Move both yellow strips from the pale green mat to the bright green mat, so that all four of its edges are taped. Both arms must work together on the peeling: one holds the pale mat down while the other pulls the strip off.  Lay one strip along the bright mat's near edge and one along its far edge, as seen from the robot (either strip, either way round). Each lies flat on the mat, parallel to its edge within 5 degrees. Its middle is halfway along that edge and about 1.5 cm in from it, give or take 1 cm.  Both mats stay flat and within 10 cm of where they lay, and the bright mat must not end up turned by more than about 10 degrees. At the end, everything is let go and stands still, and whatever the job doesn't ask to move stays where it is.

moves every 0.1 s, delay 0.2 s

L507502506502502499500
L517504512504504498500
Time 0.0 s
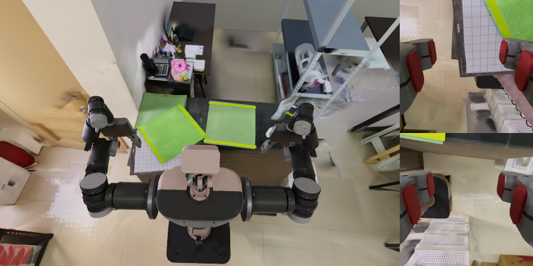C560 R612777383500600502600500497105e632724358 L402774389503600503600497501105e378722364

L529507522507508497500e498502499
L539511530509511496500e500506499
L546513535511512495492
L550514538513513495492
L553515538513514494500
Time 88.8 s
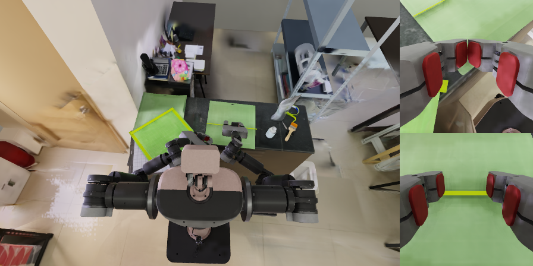C560 R561807448510570571599502484074e590763338 L520809418549573547567502426011e428763339

R497502485
R497501486499500501500
R498502486
R498501486498500500500
R498501485
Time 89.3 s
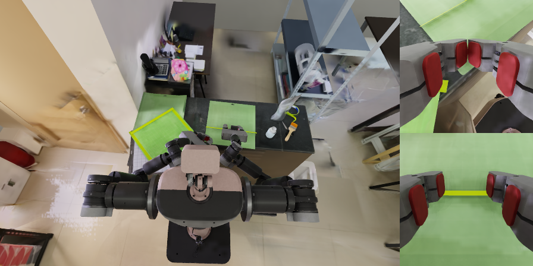C560 R560807440509571570599502484074e587766333 L520809418549573547567502426011e428763339

R498502486
R498502492e494503491
R498502492e492502491
R499502488498500500500
R499501491
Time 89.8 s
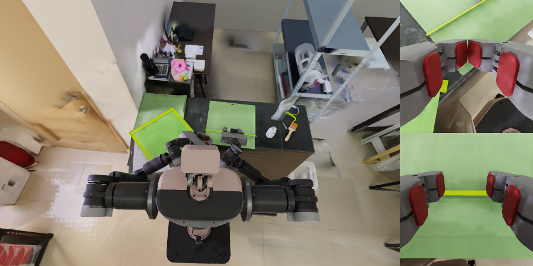C560 R559807434509572569599502484074e585767330 L520809418549573547567502426011e428763339

R500500500500500500500
R500500500500500500500
R500503499
R500501503
hold
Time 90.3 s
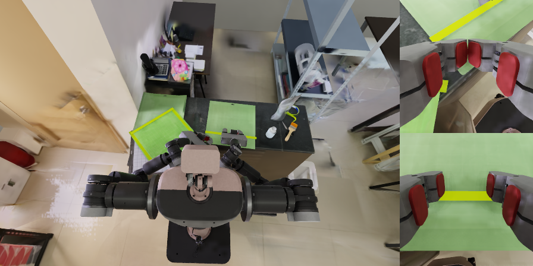C560 R558807433509573568599502484074e584767329 L520809418549573547567502426011e428763339

hold
hold
R503498499495502501500
R506496498490503502500
R510491497482506505505
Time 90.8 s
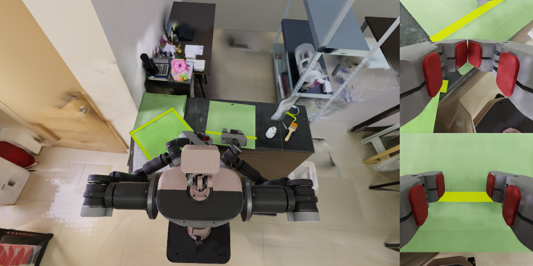C560 R559808433510574566599502484074e584765332 L520809418549573547567502426011e428763339

R513488495475509507500
R515485495477517509500e498438556
R521486494479523509500e512438549
R524486495487529508509
R524492492493534506508
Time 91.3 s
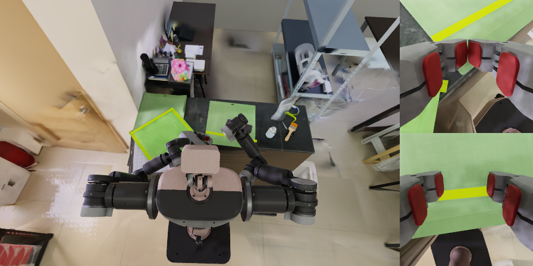C560 R565805428508595531593504462077e578744351 L520809418549573547567502426011e428763339

R524495491494534505505e513479514
R525497489494535506505e519479515
R526498491494535505500
R526499491494535505507
R525500490494534506507
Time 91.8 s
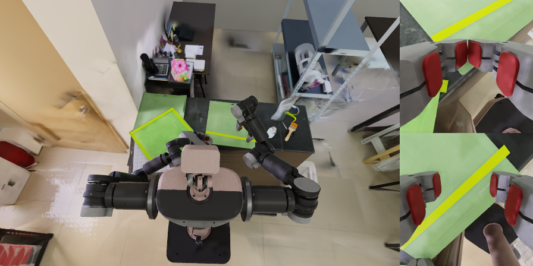C560 R579802423509599510549504413087e584728361 L520809418549573547567502426011e428763339

R524503491494534506500
R521505492495529504500
R517506493496523503500e520497504
R509511497498512502500e515504502
R505515499
